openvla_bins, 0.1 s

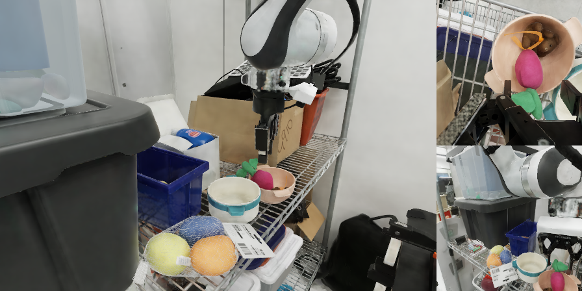R 121 25 622, 2 93 36, -38 34 -86, 59. Camera 362, -1 -93 -36

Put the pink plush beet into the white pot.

128 136 131 128 124 126 170
